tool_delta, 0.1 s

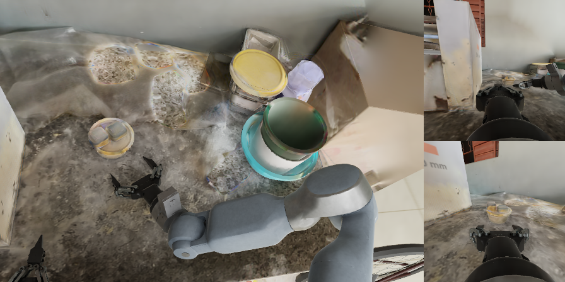R -40 830 382, -57 38 73, 78 0 62, 102. L -188 738 147, -5 10 99, 100 0 5, 0. Camera 857, 21 84 50, 97 -25 0

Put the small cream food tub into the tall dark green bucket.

R499502512500500500501 L500500500500500500501
